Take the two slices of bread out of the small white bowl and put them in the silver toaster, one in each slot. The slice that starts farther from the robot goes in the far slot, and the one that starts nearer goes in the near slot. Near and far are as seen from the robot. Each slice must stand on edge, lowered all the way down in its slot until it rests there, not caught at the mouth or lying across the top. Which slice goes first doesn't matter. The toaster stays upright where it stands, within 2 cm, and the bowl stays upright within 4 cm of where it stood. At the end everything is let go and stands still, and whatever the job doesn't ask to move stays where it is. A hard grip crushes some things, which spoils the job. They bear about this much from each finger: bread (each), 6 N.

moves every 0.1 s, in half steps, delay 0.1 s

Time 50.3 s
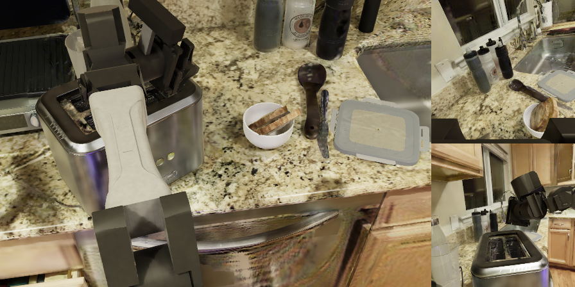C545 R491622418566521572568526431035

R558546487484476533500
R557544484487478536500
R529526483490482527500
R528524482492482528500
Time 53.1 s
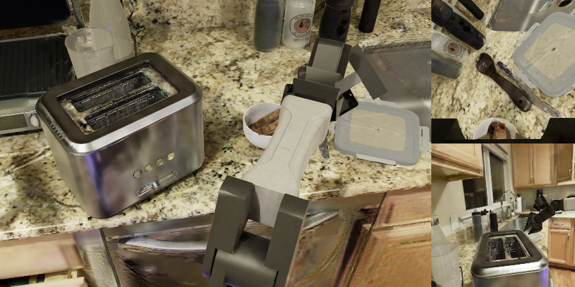C545 R543651421527560576552557437035

R494508494497496505500
R494508494497496505500
R496506495497496505500
R498506496
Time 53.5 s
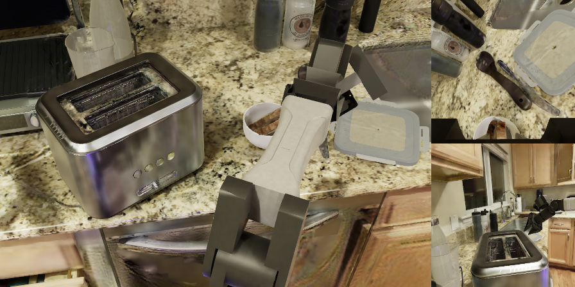C545 R542651420525560576552557437035

R498504496
hold
hold
hold
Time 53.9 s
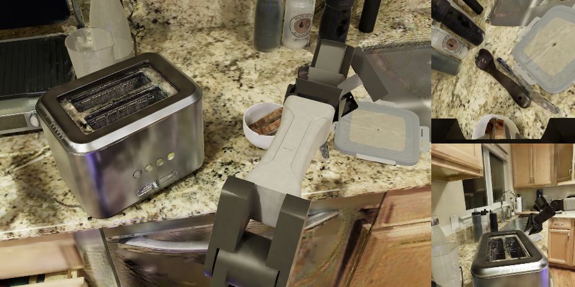C545 R542652420524561575552558437035

hold
R500504507501502498500
R499508516504504498500
R496514521
R497520527504504498500
R499516525505504496500
R497512527508504495500
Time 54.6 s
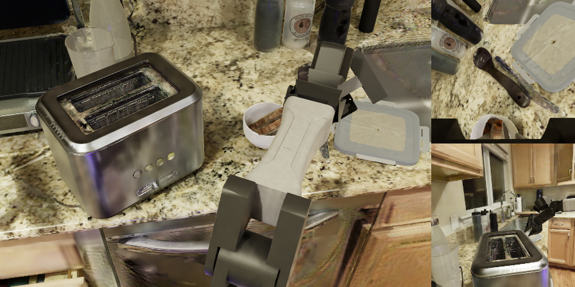C545 R542654420523563575551558436035

R498506529509504494500
R500506531509506494500
R501510524506506494500
R500514523505506496500
